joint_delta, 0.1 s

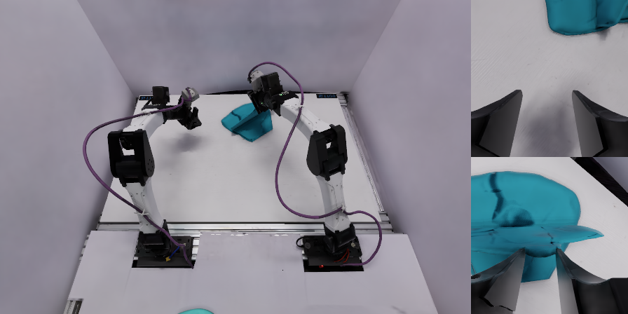R joints 23 133 120 -25 1 -15, 581 -70 140, 73 30 -62, 52 -82 22, 37. L joints 1 120 93 -21 42 35, 525 221 113, 52 -65 -55, -78 -63 2, 61. Camera -123 25 859, 51 2 -86, 0 -100 -2

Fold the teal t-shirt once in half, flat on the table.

R502486508537488522463 L504477504502517504499
